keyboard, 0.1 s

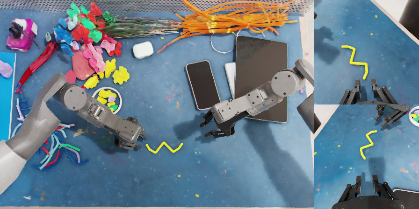R 136 945 134, -67 67 -33, -43 1 90, 23. L -47 980 103, 64 68 -36, -49 -1 -87, 22. Camera 1018, 0 98 21, 100 0 0

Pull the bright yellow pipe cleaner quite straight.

R> a9 f5 s5 q4 x1 L> d3 f2 s2 e4 x1
